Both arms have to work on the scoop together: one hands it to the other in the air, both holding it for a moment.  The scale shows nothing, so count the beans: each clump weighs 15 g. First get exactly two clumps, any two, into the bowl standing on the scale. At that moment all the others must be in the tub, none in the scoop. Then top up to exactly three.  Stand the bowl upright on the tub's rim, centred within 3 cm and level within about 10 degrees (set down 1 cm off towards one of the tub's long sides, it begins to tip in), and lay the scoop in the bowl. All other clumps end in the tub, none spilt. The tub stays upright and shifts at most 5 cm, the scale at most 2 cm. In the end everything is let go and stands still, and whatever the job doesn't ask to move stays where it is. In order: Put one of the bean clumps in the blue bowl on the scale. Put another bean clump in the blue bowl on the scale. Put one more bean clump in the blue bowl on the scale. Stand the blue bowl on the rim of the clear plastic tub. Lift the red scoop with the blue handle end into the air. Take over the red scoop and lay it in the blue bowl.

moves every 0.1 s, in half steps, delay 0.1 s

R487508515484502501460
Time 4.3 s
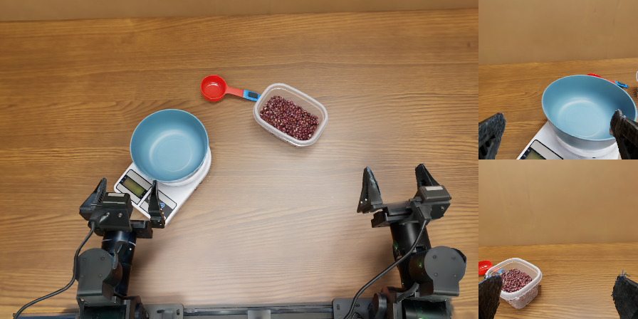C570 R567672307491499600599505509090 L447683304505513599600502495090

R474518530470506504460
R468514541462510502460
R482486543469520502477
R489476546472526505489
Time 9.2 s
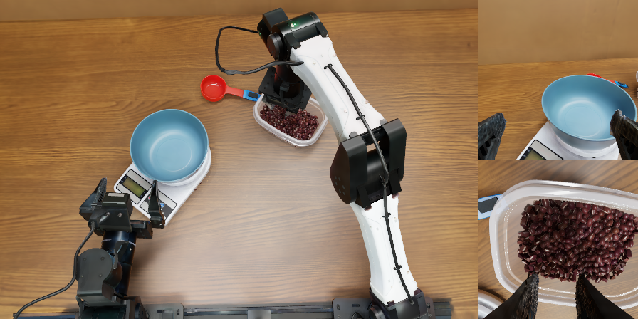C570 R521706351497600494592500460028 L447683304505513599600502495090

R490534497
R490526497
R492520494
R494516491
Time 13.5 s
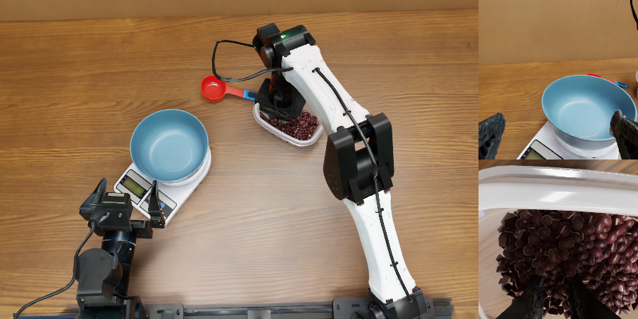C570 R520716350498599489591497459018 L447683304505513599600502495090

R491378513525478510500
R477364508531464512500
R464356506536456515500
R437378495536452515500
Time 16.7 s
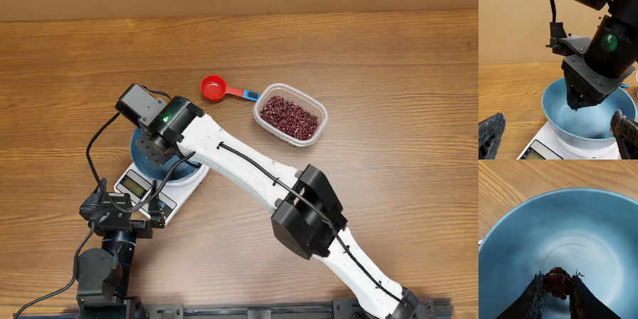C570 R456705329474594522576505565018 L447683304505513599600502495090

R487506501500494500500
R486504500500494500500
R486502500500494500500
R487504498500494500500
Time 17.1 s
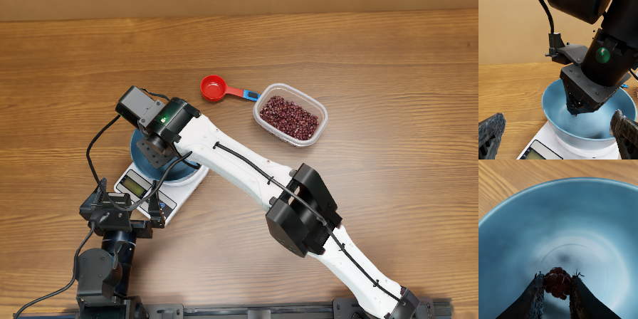C570 R456708329476595521576505565018 L447683304505513599600502495090

R487502498500494500500
R487496498502494501500
R487490498500494503500
R487486498502494504500
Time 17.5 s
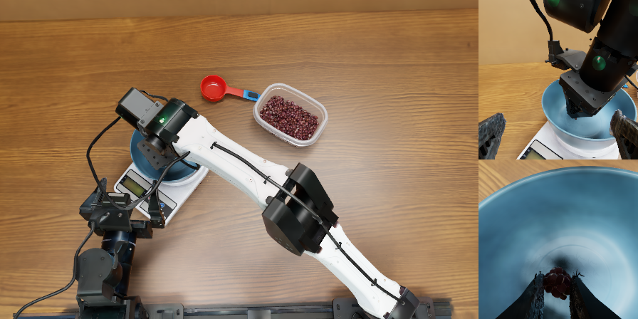C570 R456710329478595520576504565018 L447683304505513599600502495090

R487486498502494504500
R487486498502494504500
R487486498502494504500
R490492497
R495498497
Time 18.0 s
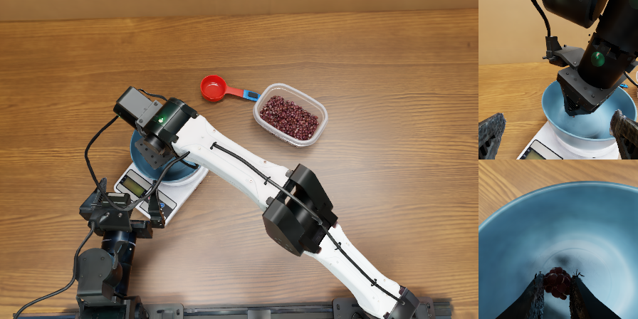C570 R455708329476595521575504566018 L447683304505513599600502495090

R500502497
R500504497
hold
hold
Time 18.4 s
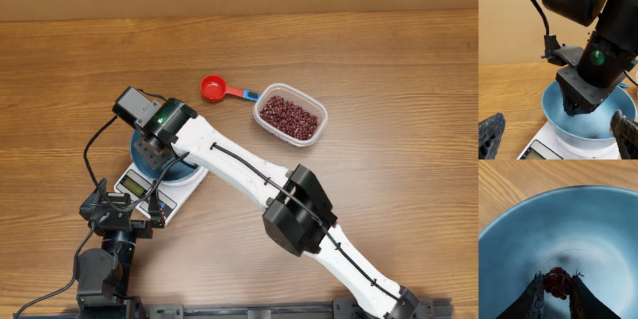C570 R455708329476595521574504567018 L447683304505513599600502495090

hold
hold
hold
R500498500498500499514
R500498500498500499510
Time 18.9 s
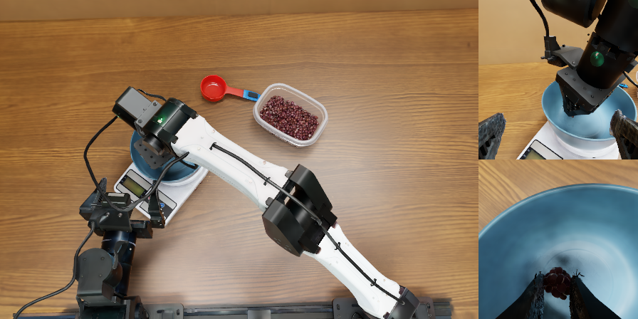C570 R455708329476595521574504567021 L447683304505513599600502495090

R499470502503506507500
R499442502505510511500
R519408508505518513500
R537368514506528519500
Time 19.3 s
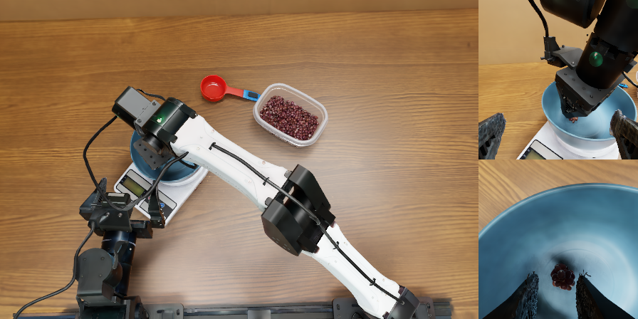C570 R455708329476595520575505566029 L447683304505513599600502495090

R563374525502530514500
R581402531497528505500
R600446542492528494500
R574472538493522495500
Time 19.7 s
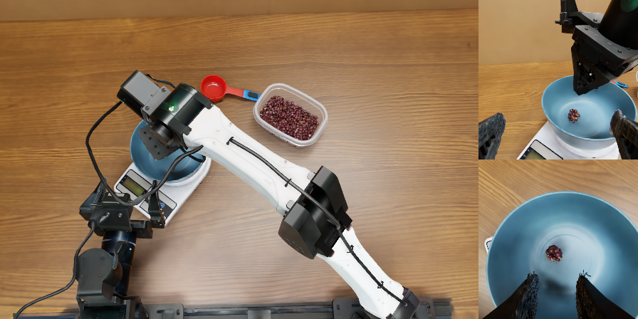C570 R462695330476595521581507559029 L447683304505513599600502495090

R565468536496518499500
R569464534496518499500
R583466535493520495500
R565462533498516499500
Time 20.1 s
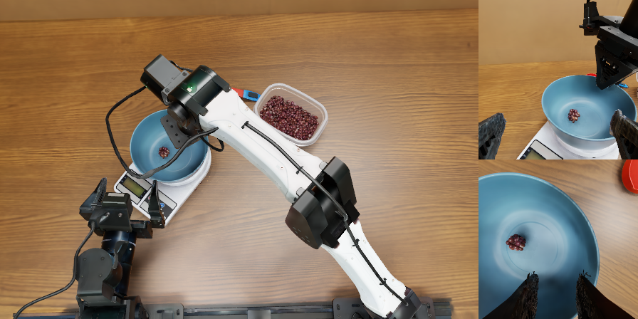C570 R475696334485598515586505550029 L447683304505513599600502495090

R565462536500516500500
R571466535498516499500
R585470536495518497500
R567468533498516499500
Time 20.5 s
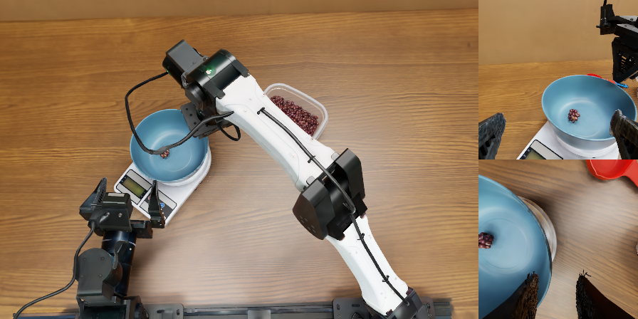C570 R485696339490599512590504543029 L447683304505513599600502495090

R566472535500514500500
R571478531498514499500
R584486530495514497500
R569486524498512496500
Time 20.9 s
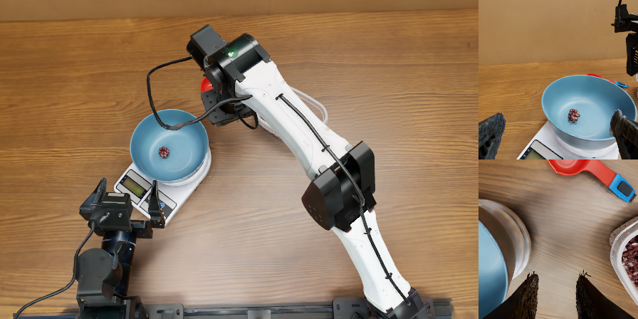C570 R495695344492599510593503536029 L447683304505513599600502495090

R574492523496512495500
R579498519493512493500
R585502518490514493500
R572502519493512495500
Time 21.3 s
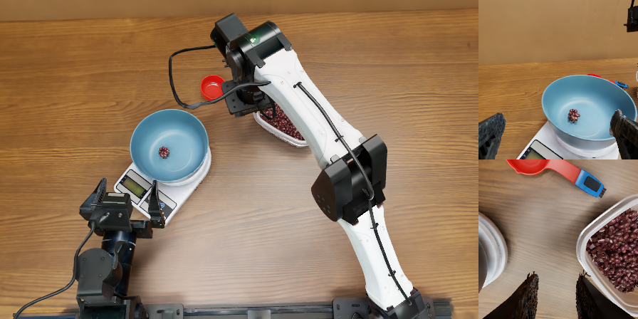C570 R504696347495600508595502531029 L447683304505513599600502495090

R565506519496510495500
R555512512495508494500
R551514507493508495500
R550512509493508495500
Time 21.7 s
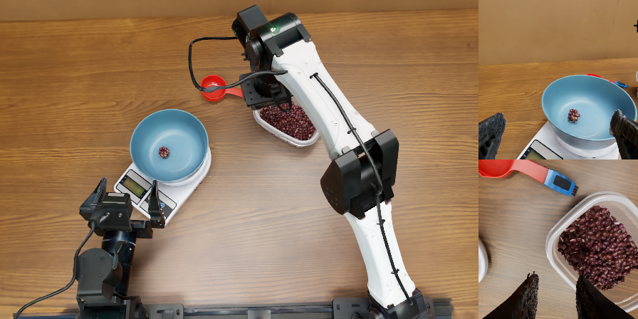C570 R512696350497600506597502526029 L447683304505513599600502495090

R548514505493508495500
R540512506495506497500
R536512501493506495500
R535510503495506497500
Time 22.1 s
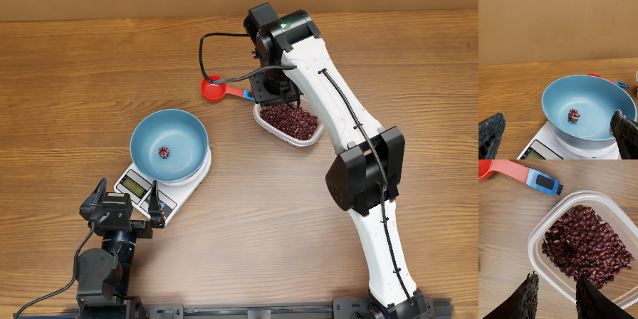C570 R516698352498600505597501523029 L447683304505513599600502495090

R537512504496506495500
R537514504493506495500
R530512502495504497500
R525510503
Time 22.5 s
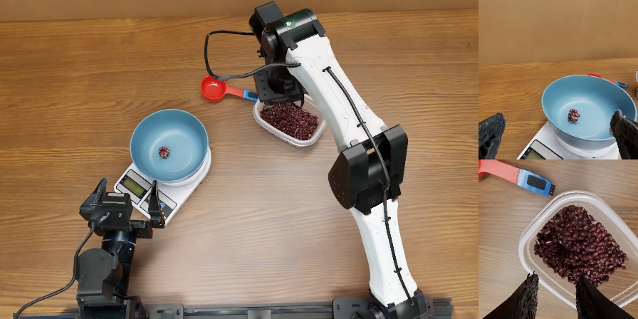C570 R519698352498600504598501521029 L447683304505513599600502495090

R522508501
R521508498495502497500
R521508498495504497500
R520506499
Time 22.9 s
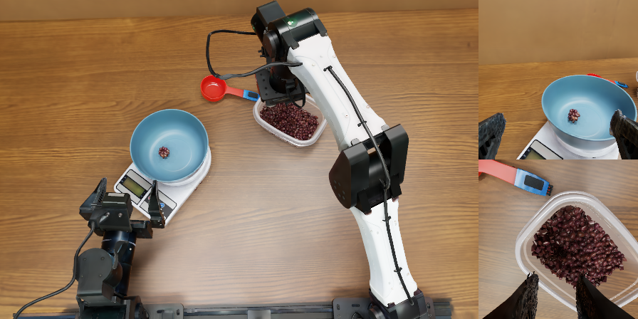C570 R519698353498600504598501521029 L447683304505513599600502495090

R517506500
R511506498
R505506496
R502506497
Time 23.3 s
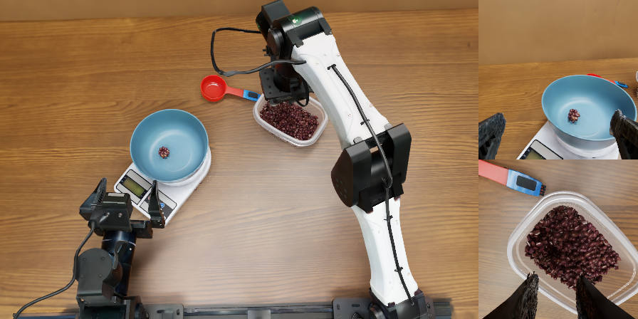C570 R521699353499600503598501520029 L447683304505513599600502495090

R501504498
hold
hold
hold
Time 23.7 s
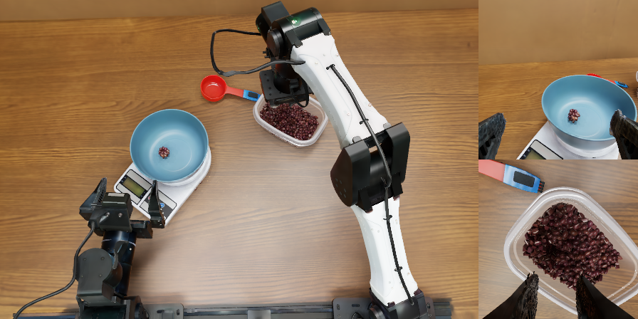C570 R521700352499600502598500520029 L447683304505513599600502495090

R499496502
R499496502
R499496502
R499496502
R499496502
R499496502
R499496502
R499496502
R499496502
R499496502
hold
R500500497501514498500
R501504496502530497500
R504506491501542496500
R505506489501550496500
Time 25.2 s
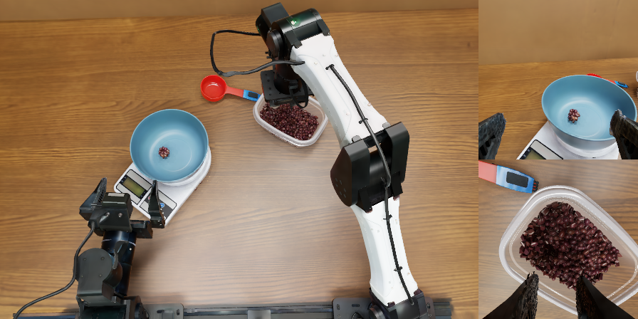C570 R523702352502600500599498510029 L447683304505513599600502495090

R503498490504552498500
R498494489504554498500
R496488488505554496500
R494484488507554497500
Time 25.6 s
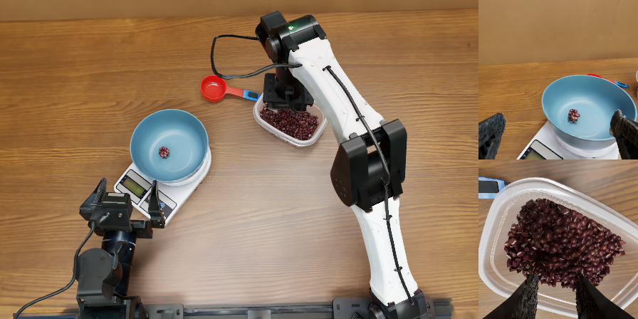C570 R524705351505600498599495488029 L447683304505513599600502495090

R495486487507554497500
R496488485505554496500
R495482489507554497500
R494484488508554496500
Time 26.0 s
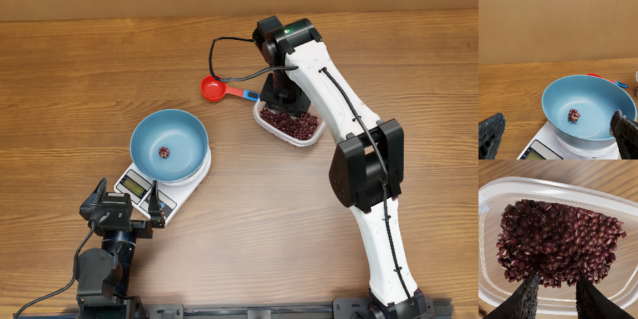C570 R524707349508600497591491459029 L447683304505513599600502495090

R495504489497538493500
R495522489490522490500
R492524497491512491500
R493540500495506494500
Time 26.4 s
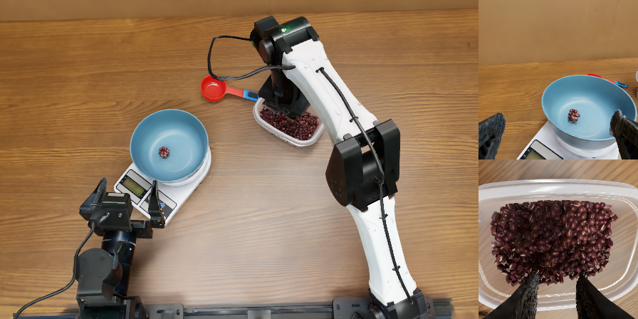C570 R524707349510599493584488447029 L447683304505513599600502495090

R492538497
R492524497
R494528491
R493528493
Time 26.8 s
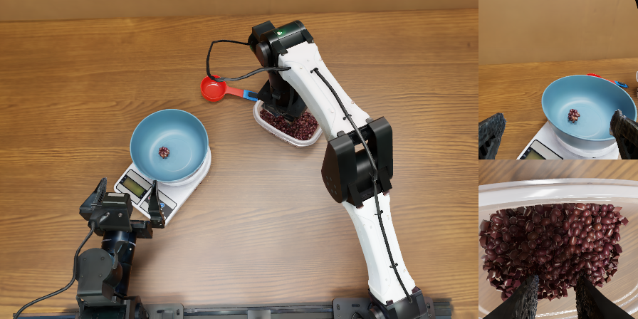C570 R524711349512599492582486445029 L447683304505513599600502495090

R494524491
R496522492
R496524492
R494522491
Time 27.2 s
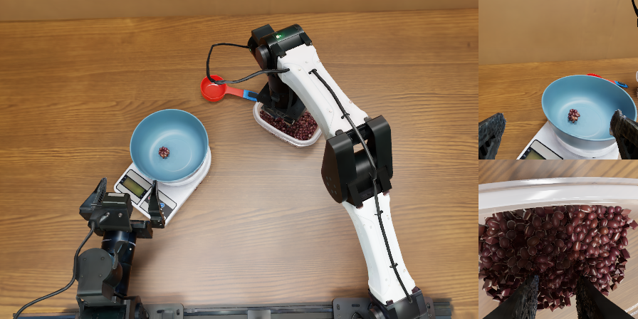C570 R524714349512599491582485445029 L447683304505513599600502495090

R493520493
R493520493
R493522493
R494518491
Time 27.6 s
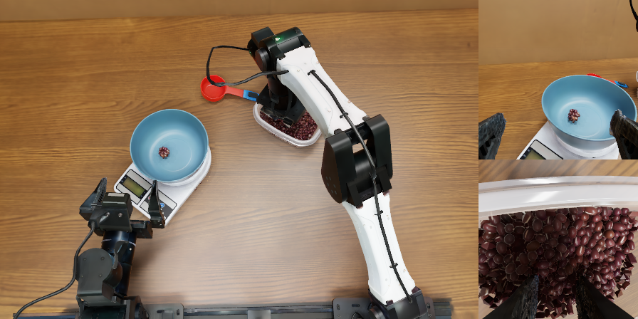C570 R524715349512599492582486445029 L447683304505513599600502495090

R496514492
R497514490
R496514492
R496514492
R497512493
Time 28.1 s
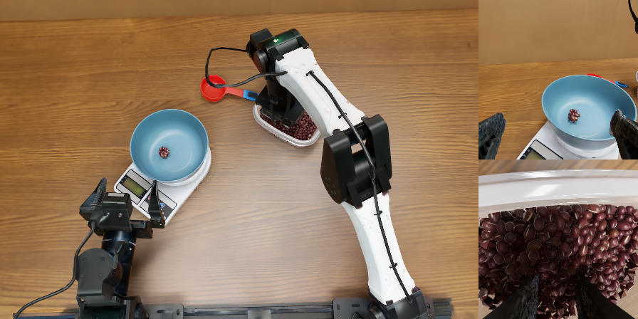C570 R523716349512599492582485445029 L447683304505513599600502495090

R499510494
R501506496
hold
R500502500500500500495
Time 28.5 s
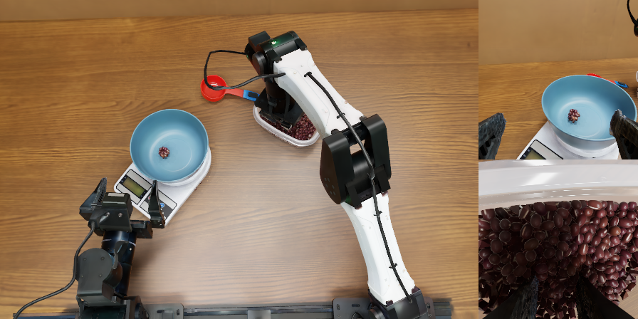C570 R523717348513599491582484445029 L447683304505513599600502495090

R500502500500500500495
R500502500500500500494
R502500501500500500494
R502500501500500500494
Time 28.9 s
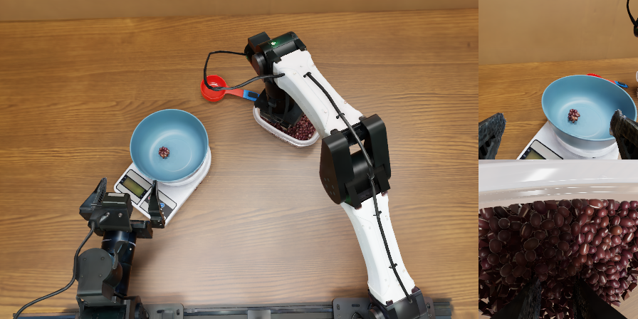C570 R523717348513599491582484445022 L447683304505513599600502495090

R502500501500500500494
R502500501500500500494
R502500501500500500495
R500500500500500500495
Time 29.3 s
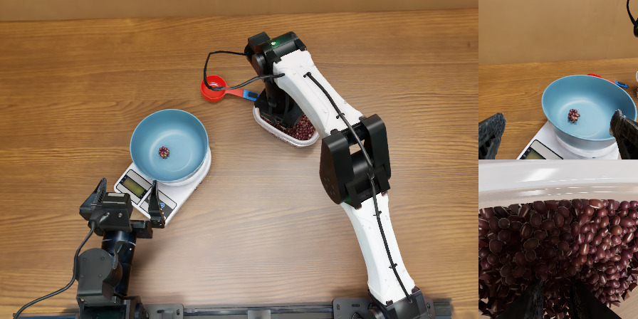C570 R523717348513599491582484445018 L447683304505513599600502495090

R500500500500500500507
hold
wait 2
R499492502 L474494506500490500500
R499484502 L446488513500482500500
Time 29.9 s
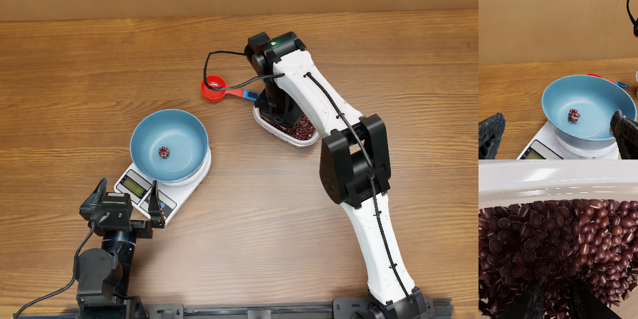C570 R523717348513599491582484445018 L447682305504513599600502496090

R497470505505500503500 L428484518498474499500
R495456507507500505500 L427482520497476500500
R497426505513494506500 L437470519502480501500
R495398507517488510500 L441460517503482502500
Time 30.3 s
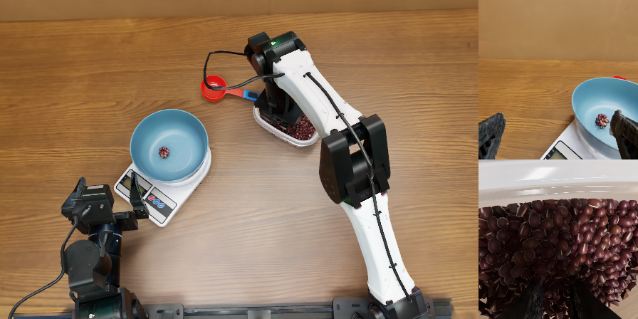C570 R523717347513599490582483445018 L435684307489516598599501511090

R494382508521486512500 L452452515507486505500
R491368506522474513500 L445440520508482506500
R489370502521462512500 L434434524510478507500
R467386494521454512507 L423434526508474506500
